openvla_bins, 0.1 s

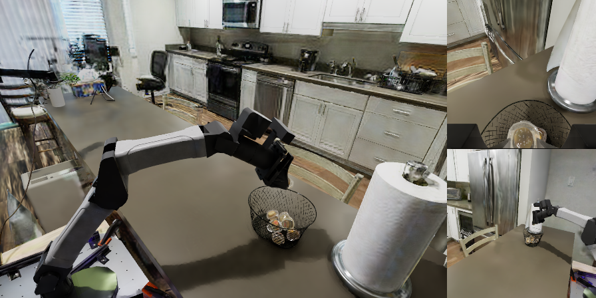R 165 96 653, 84 38 38, 17 49 -86, 31. Camera 578, 3 -88 -48

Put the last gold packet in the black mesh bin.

129 137 129 126 125 132 100
